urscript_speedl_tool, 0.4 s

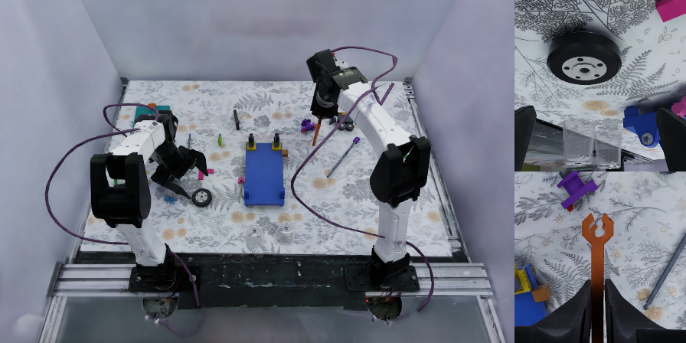R 191 757 647, 13 82 56, 96 2 -26, 8. L -201 867 464, 19 98 -9, 53 -2 85, 87. Camera 937, -1 86 50, 100 1 0

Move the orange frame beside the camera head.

speedl(in_tool([0.042, -0.103, 0.079, 0.33, 0.18, -0.56]), a=5) # right
rq_move(255) # right
speedl(in_tool([0.001, -0.001, 0.002, 0.00, 0.00, 0.00]), a=5) # left
rq_move(11) # left
